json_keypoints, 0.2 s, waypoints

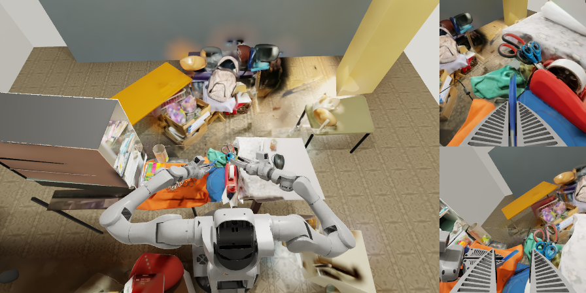R 455 -57 230, 60 66 -45, 44 -74 -50, 57. L 477 102 107, 49 -49 -72, -73 -69 -3, 9. Camera -189 46 1441, 52 -1 -86, -3 -100 -1
{"right": {"points": [383.1, -136.3, 284.6, 437.5, -28.3, 249.5, 471.5, -85.0, 211.0]}, "left": {"points": [417.9, 160.7, 193.4, 466.0, 92.0, 106.4, 487.4, 112.3, 107.2]}}

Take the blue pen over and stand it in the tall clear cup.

{"right": {"points": [410.7, -80.0, 287.2, 461.6, 29.9, 252.7, 491.1, -24.5, 207.8]}, "left": {"points": [400.2, 187.8, 190.6, 460.6, 120.2, 111.5, 474.4, 134.7, 112.1]}}
